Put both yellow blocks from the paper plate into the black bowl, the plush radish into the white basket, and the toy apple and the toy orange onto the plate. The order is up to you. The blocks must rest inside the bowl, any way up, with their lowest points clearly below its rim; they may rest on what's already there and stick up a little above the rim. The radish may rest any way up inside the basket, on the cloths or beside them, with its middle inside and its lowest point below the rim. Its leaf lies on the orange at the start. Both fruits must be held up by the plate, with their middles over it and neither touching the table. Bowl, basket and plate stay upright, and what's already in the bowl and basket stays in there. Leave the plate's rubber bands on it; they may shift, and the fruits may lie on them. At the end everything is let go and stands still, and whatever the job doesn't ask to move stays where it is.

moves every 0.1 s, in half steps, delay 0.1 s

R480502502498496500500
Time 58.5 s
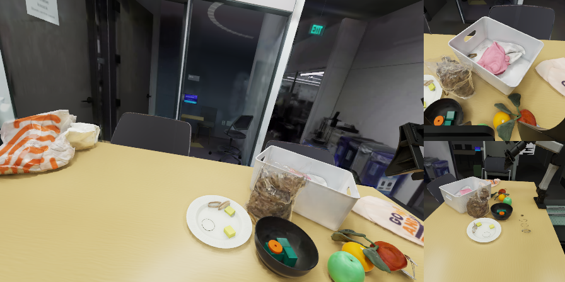C519 R617536339496565576600501504073

R459502503496494500500
R427506507492488499483
R402514512488486499483
R379530513478486497493
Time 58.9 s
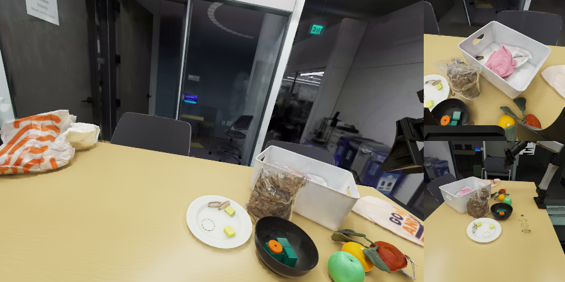C519 R606533341489563577599501514047

R368544512472486495509
R362548509471486492500
R362548505471486490500
R369554502475486491500
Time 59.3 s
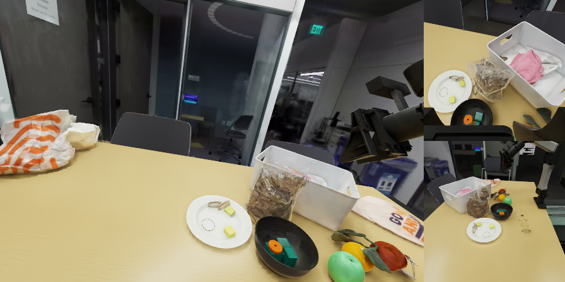C519 R580535345478568570596501529058

R371562502479486489500
R383592500477486487500
R389616503476484485500
R409644505470484482500
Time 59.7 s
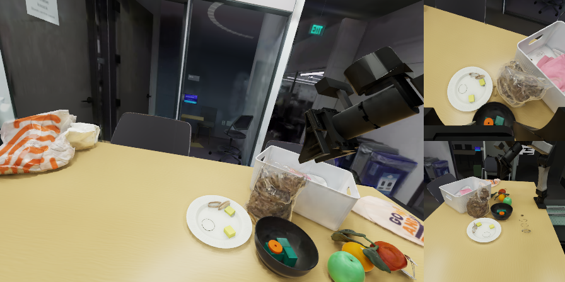C519 R558543345472573562591501541058

R420656510470482482500
R426664511474480485500
R427668507475474487500
R427668501477472487500
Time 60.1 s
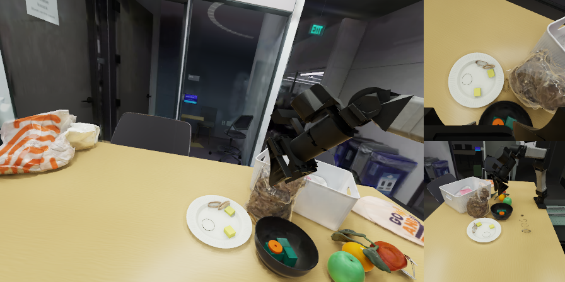C519 R547564347474582551588499548058

R428662499481470490500
R438644498483472490500
R448628498485476492500
R460604497489480493500
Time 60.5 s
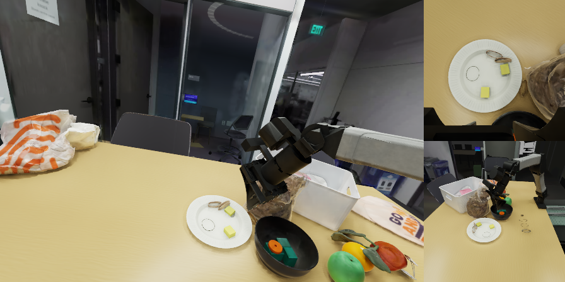C519 R538583348472587541582499558058

R468588496491484495500
R479564493493488495500
R487552490493490495500
R494546487491492495500
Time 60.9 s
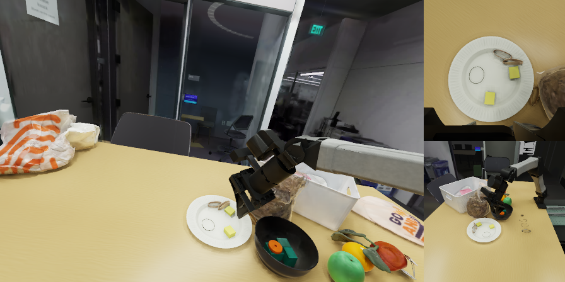C519 R534588349470587540579499561058

R495544487491494495500
R498546486489494493500
R498546486491494493500
R499540488491496495500
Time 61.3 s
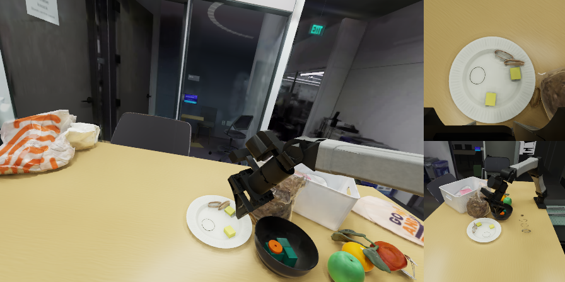C519 R534590349470587538578499563058

R499526488493496495500
R503512492
R505506495
R504504497
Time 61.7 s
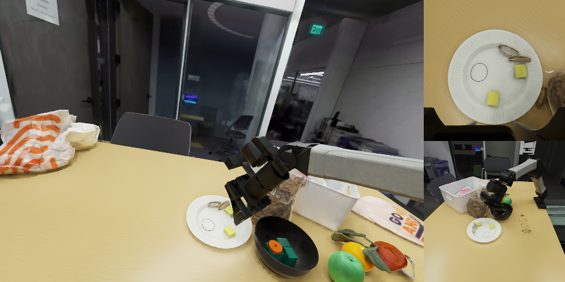C519 R533593348471589536577500564058

R504502497
R504502497
R504502497
R504502497
R504502497
R502500498
hold
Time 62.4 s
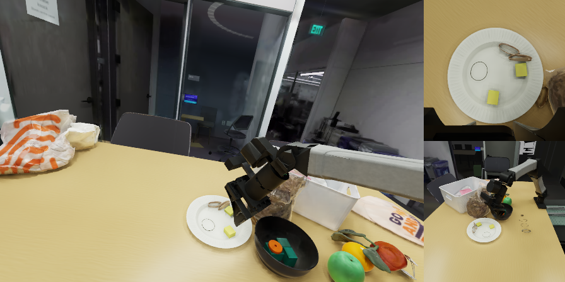C519 R534594348471589535577500564058

hold
R500496502
R498494502
R498494504
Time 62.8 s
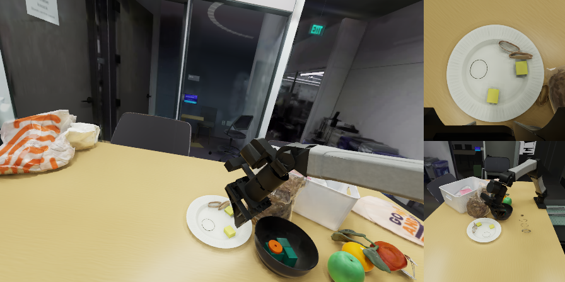C519 R534595347472590534577499564058

R484500516503502504500
R470506529505502505500
R461532536505502505500
R464556534503502504500
R475570523
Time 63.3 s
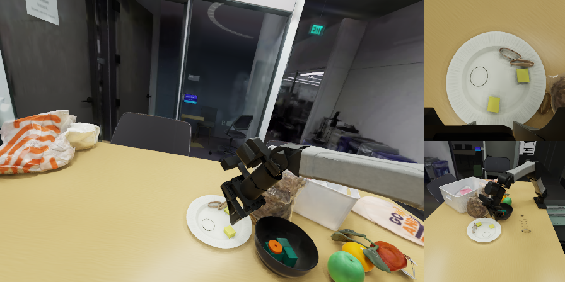C519 R530599350472589534577500564058

R481566520504502502500
R484546518505502505500
R486538514505502505500
R488532513505502505500
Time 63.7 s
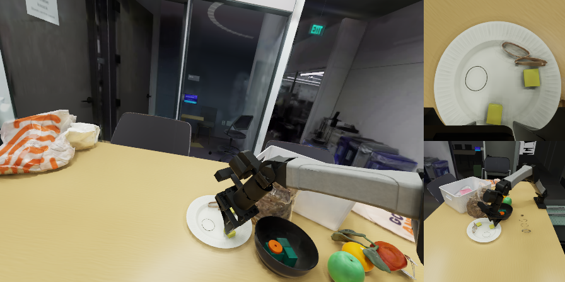C519 R529607352472590534577499564058

R491530509503502504500
R493524507
R493518507
R493514507
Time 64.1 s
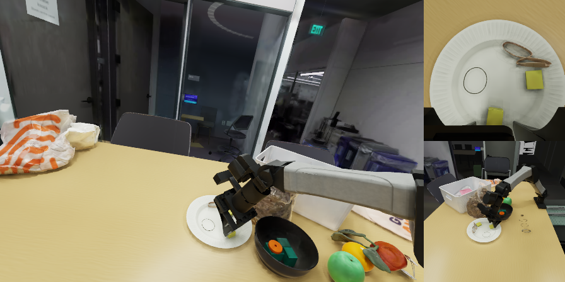C519 R529609352472590534577499564058

R495514505
R495514505
R498512504
R496506503
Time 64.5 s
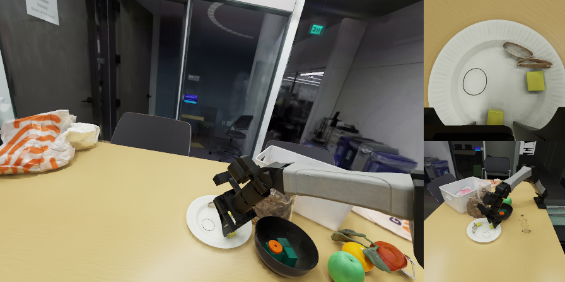C519 R528611352471589535577500564058

R498500504
hold
hold
hold
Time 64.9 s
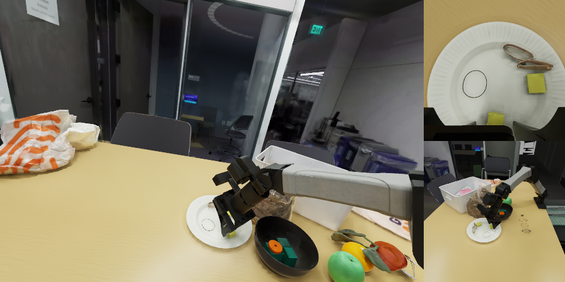C519 R528611353470589536577500564058

hold
R502500498500502498460
R502500498500502498460
R502500498500500498460
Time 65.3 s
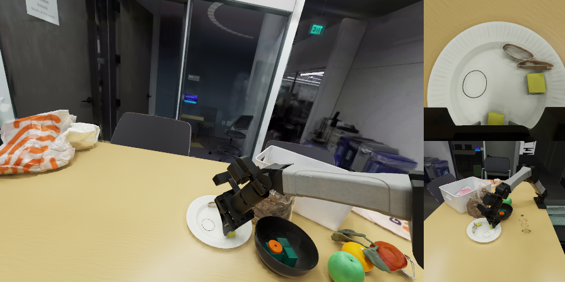C519 R528611353470589536577500564024

R502500498500500498477
R502500498500500498478
R502500498500500498478
R502500498500500498478
R500478502504500502490
R498454504509500507490
R497412506513500512490
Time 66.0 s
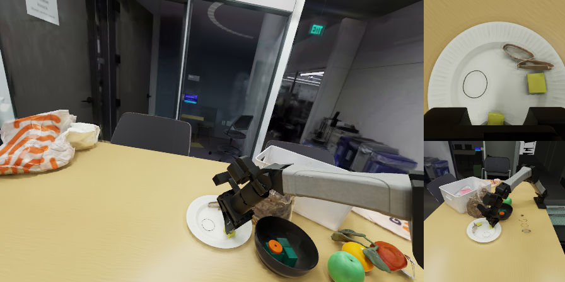C519 R528611353470589536577500564023

R495370507516500514490
R518326502516506514490
R541288495516510514490
R588294487517518512490
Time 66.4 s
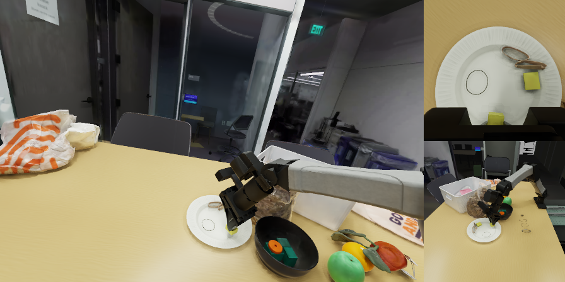C519 R529601351469588537577501563023

R625320479517522512490
R669382472513526506490
R686440474508528501490
R659496483508520501490
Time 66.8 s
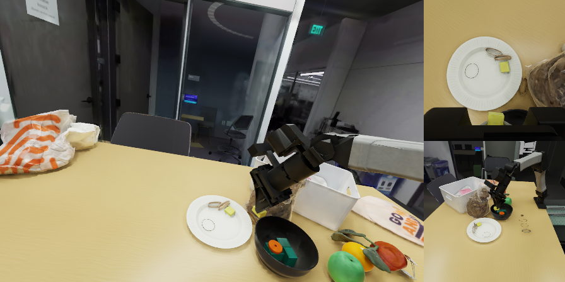C519 R551581345471585543584501554023

R624522493512510503490
R568540506515502508490
R528544518519496510490
R494532530523492513490
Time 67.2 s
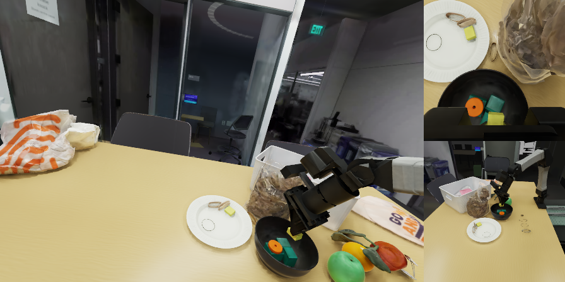C519 R571595340479589541589499546022

R482520534522492515490
R479504538522492515490
R480500536519494512490
R484500528515494510490
